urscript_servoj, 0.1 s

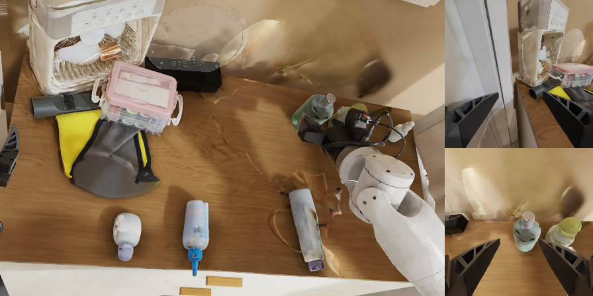R joints -13 -20 10 -105 109 30 -41, 576 -288 91, 79 2 -61, 2 -100 -1, 71. L joints 93 -82 -125 -127 6 48 -53, 463 330 99, 93 -21 -29, -23 -97 -3, 90. Camera 131 207 873, 39 -31 -87, 1 -94 34
servoj([-0.2188, -0.3558, 0.1668, -1.8389, 1.9014, 0.5284, -0.7182]) # right
rq_move(54) # right
servoj([1.6282, -1.4225, -2.1801, -2.2085, 0.1118, 0.8420, -0.9332]) # left
rq_move(0) # left

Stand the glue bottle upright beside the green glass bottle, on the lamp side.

servoj([-0.1961, -0.3633, 0.1849, -1.9783, 2.0677, 0.5486, -0.9012]) # right
rq_move(40) # right
